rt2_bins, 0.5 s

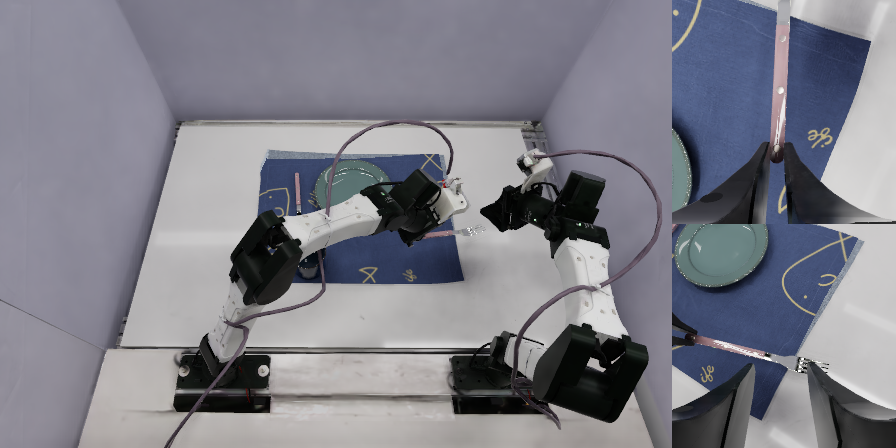R 318 -292 212, 74 52 -43, 52 -85 -12, 44. L 294 -141 123, 26 -58 -77, -94 -34 -6, 12. Camera -178 53 960, 51 0 -86, 0 -100 0

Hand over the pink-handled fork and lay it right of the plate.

0 118 164 105 122 126 177 136 138 170 119 108 134 84 255
